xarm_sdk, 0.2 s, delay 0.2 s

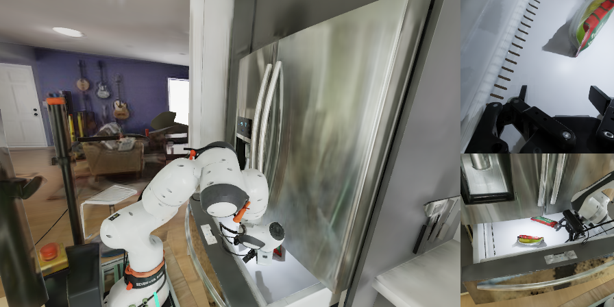R 500 -17 -146, 19 54 -82, 95 12 29, 88. Camera -84 -608 594, 54 80 -25, 83 -55 7
arm.set_servo_cartesian([500.1, -16.6, -146.3, 160.4, -29.2, 106.8])
arm.set_gripper_position(850)

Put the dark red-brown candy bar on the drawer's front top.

arm.set_servo_cartesian([521.5, 11.9, -143.3, 157.7, -40.7, 101.7])
